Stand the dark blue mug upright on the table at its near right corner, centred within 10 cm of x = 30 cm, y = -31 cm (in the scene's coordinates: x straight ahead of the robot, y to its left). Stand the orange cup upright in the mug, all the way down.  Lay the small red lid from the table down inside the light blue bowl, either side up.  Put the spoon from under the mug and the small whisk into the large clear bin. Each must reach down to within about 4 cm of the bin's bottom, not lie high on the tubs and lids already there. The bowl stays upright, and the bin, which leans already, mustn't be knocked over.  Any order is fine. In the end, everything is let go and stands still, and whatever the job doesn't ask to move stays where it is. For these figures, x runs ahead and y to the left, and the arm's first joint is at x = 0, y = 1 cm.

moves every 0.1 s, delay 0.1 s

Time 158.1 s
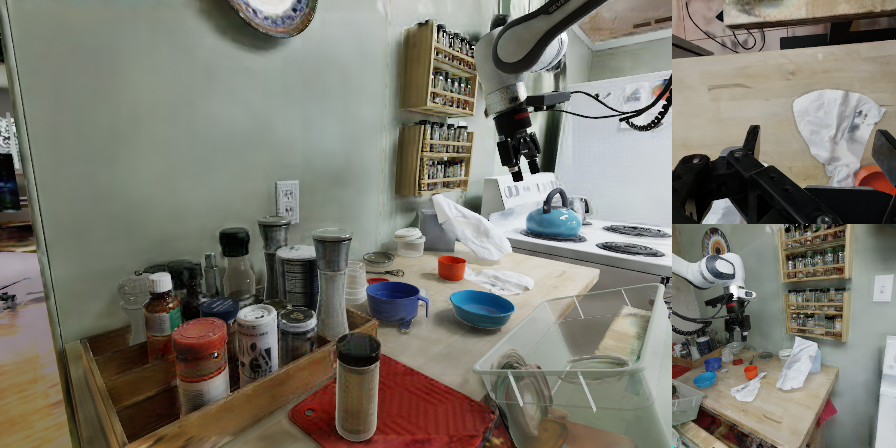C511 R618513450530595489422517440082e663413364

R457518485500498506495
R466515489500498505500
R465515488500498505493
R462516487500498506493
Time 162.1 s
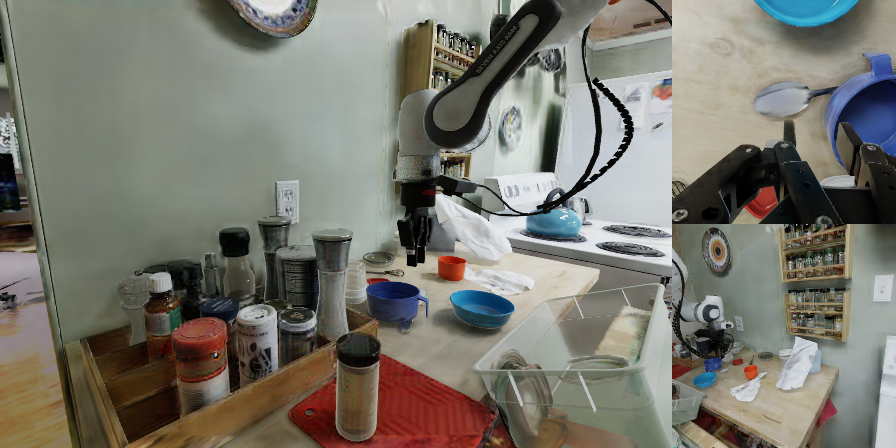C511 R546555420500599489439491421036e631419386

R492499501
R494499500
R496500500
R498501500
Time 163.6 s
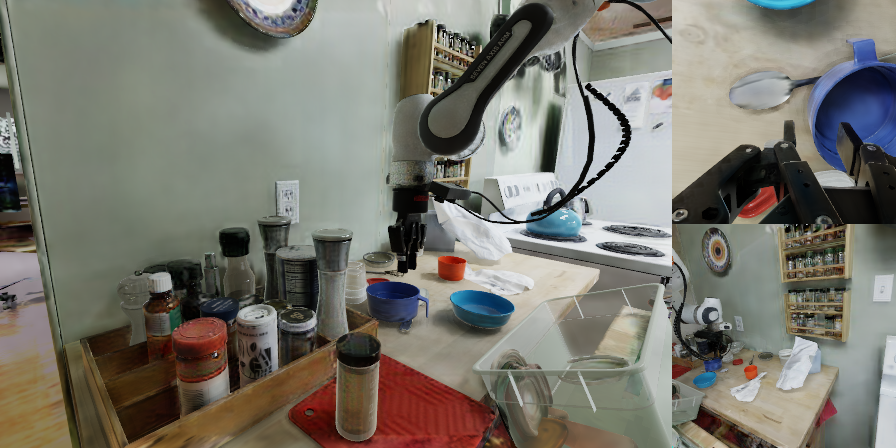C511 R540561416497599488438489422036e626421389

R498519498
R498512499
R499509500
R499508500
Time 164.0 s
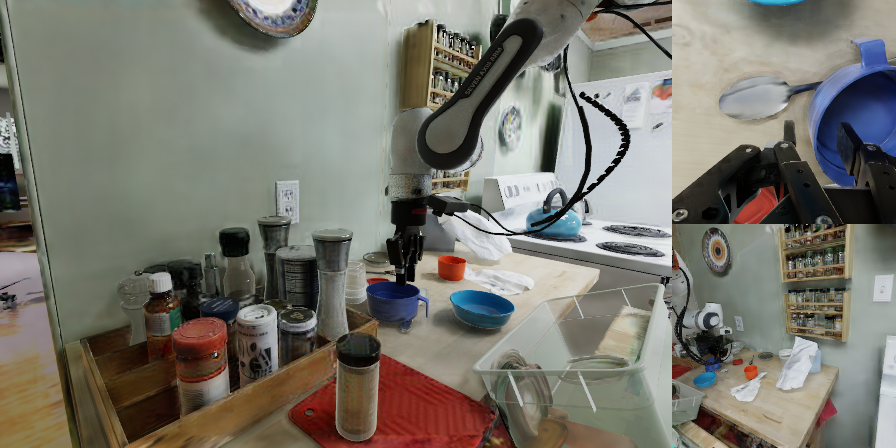C511 R540565416497599488438489423036e624423390

R499509500
R500510499
R500511499
R500508500
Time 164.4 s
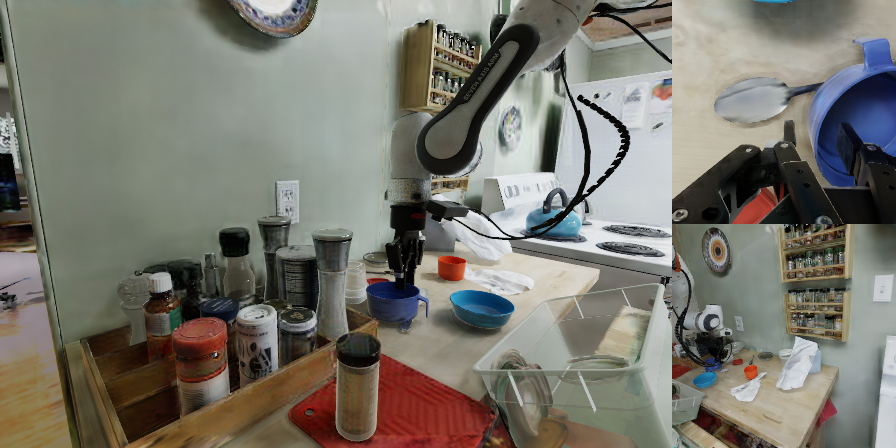C511 R539568415497599487438488423036e622424391

R500505501
R500502501
R501501502
hold
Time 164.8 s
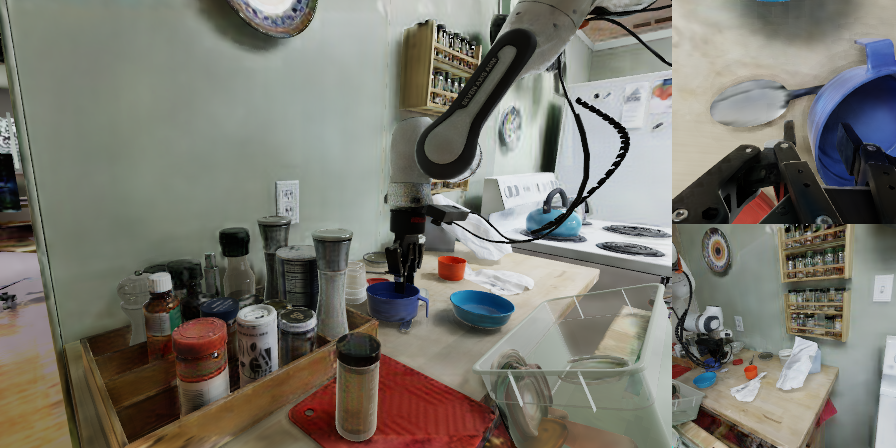C511 R539569415497599487438488423036e621424392

R501500502
hold
hold
hold
hold
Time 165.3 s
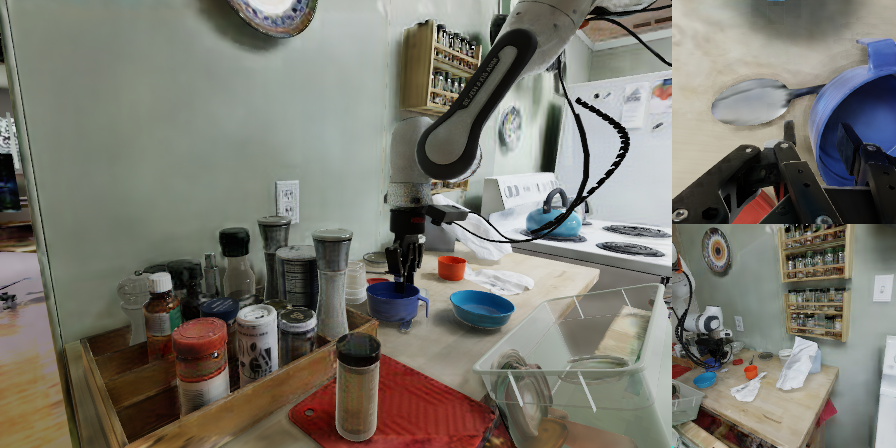C511 R539569415498599488438489422036e621424392

R501500501500500500464
R501500501500500500464
R501500501500500500466
R501500500500500500476
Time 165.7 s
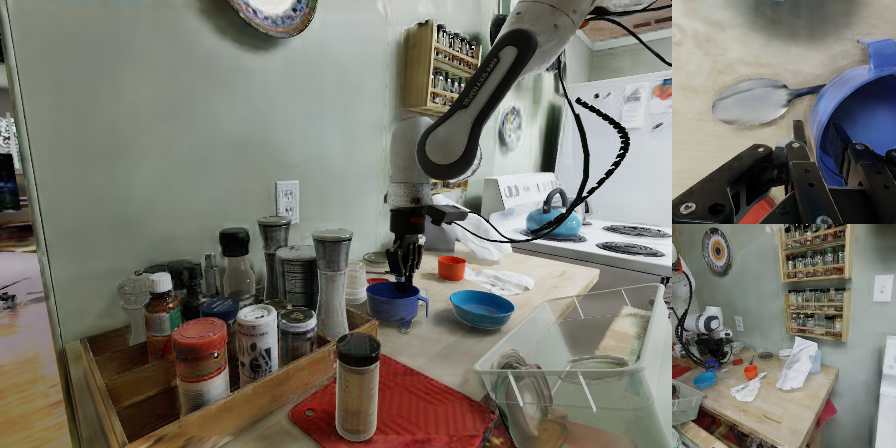C511 R539569415498599488438489422014e621424392

R500500500500500500486
hold
hold
hold
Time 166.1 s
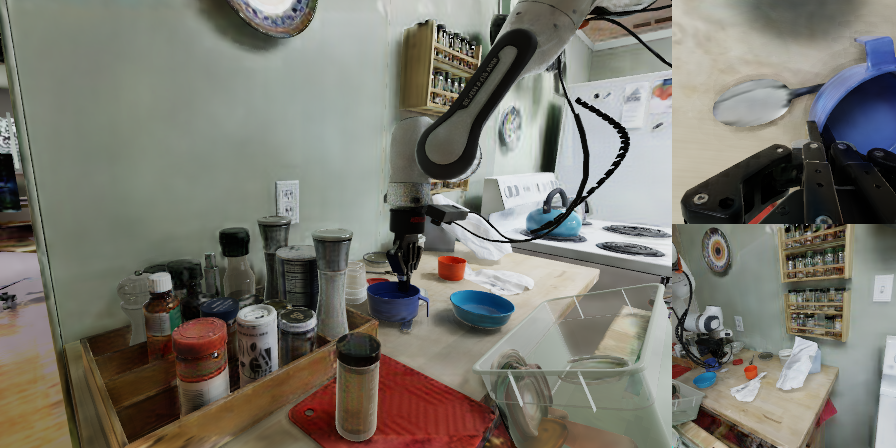C511 R539569416497599488438489422004e621424392

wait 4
R501484500
R501468500
R503445500
R505426500
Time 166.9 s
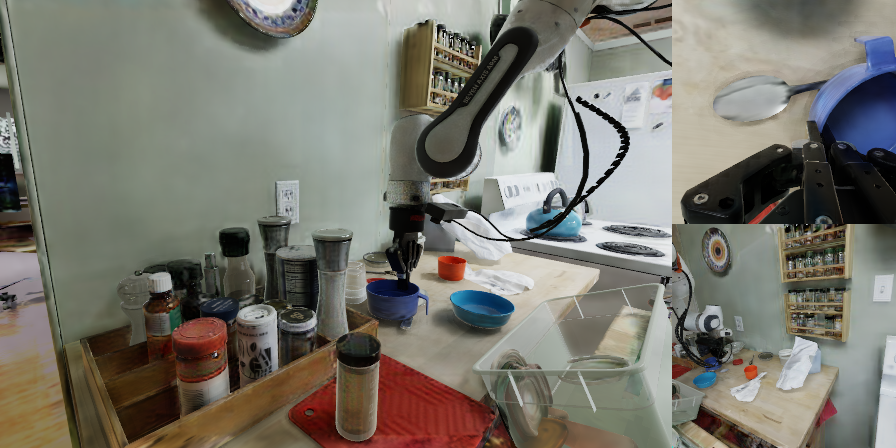C511 R538563416497599489438490422004e626422389

R522423507500502500497
R538428514
R550452518
R557474519
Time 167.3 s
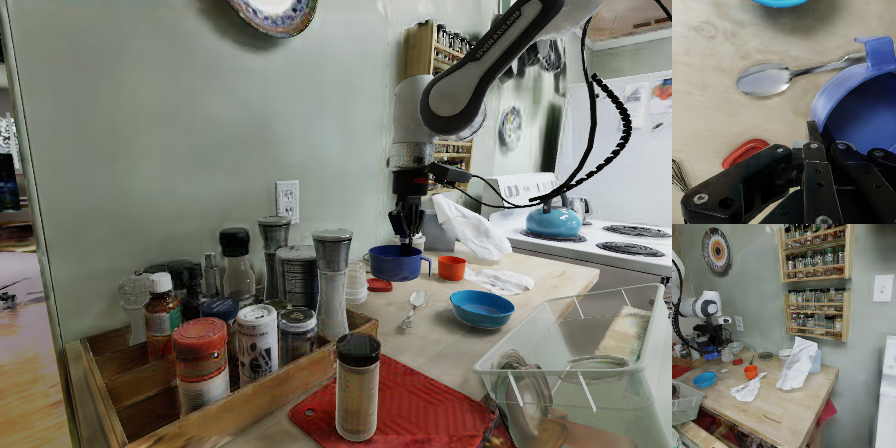C511 R545544422497600491436491423004e636417383

R558490517
R544496509
R541497509498500501497
R540496511
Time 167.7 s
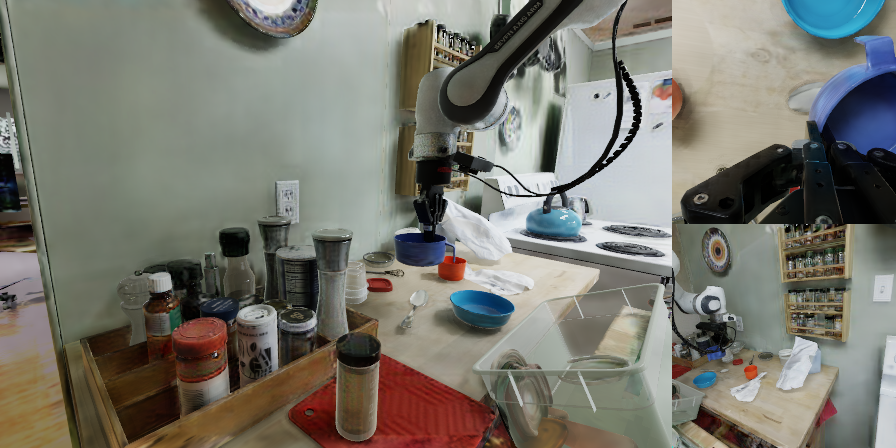C511 R558544428498599490436491424004e643414379

R545496514
R536496511
R537496512
R538496513
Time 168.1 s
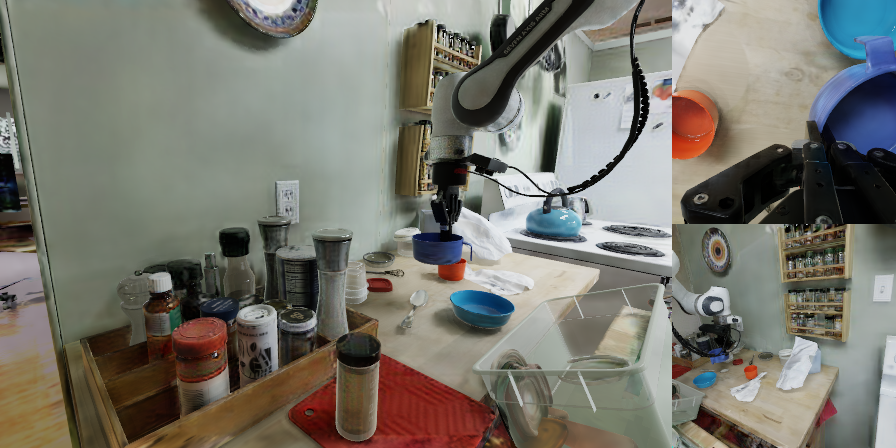C511 R568545433498599490435491424004e648414378

R543497516500500502497
R535496512
R536496513
R538496514
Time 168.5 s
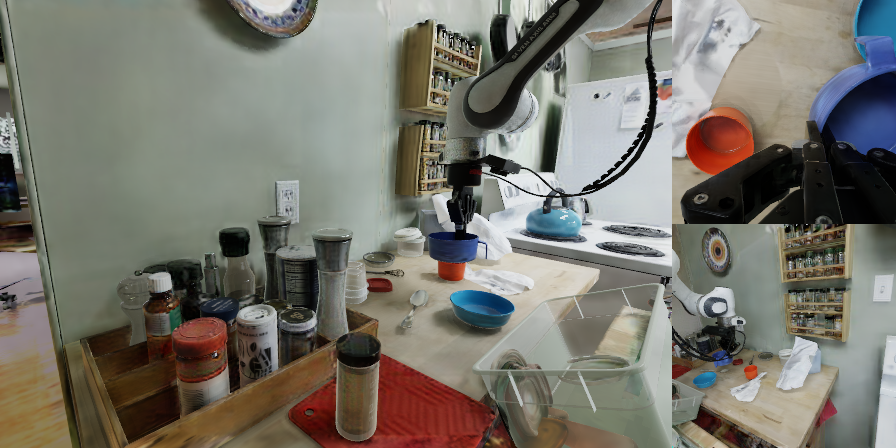C511 R578545438498599489434490425004e651413376

R543497518
R536497515
R538497516
R539498516502499502497
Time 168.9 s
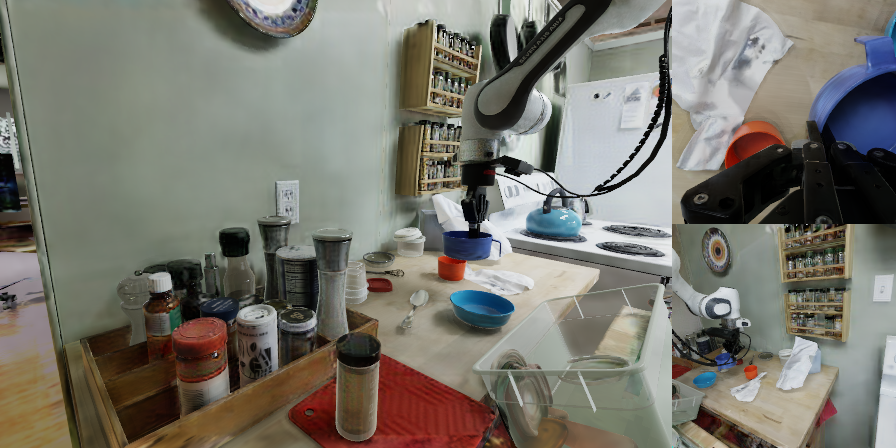C511 R587546442497599488434490426004e654413376

R544498519502499502497
R536498515502499502497
R537497516502498501497
R538497517503498501497
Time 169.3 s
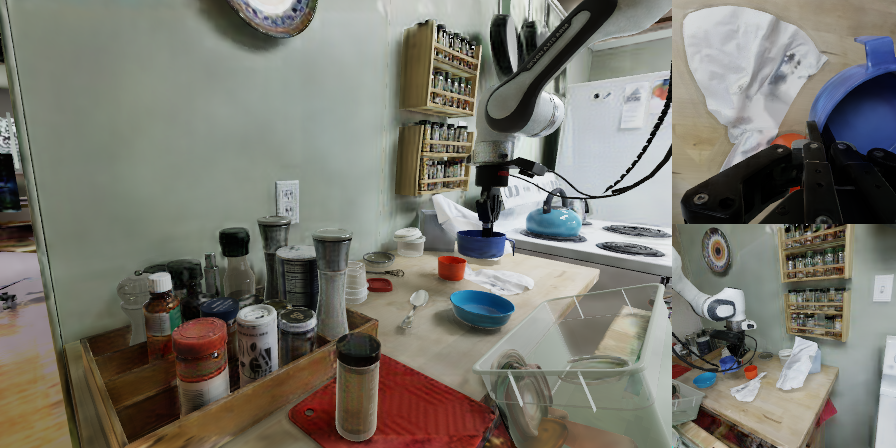C511 R598546448497599489433489426004e656413375

R543498519503498501497
R534498515
R536498515
R537498517
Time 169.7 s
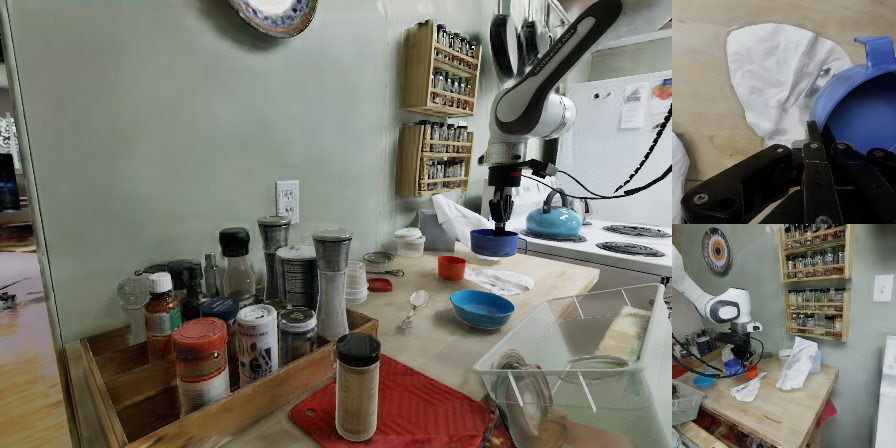C511 R609547454497599490433490426004e658413375

R543499520502499501497
R534498515
R536499516
R537500517
